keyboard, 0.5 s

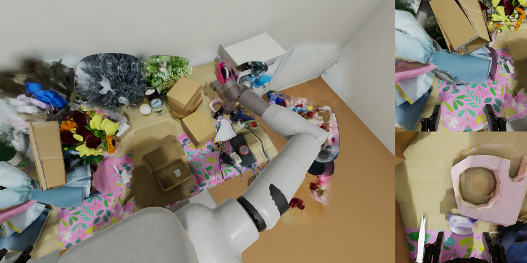R 132 816 475, -6 99 13, 90 0 44, 61. L -552 605 -121, -10 58 81, 99 -3 14, 70. Camera 861, 0 91 42, 100 0 0

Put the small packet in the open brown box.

R> d1 f24 w2 k2 l1
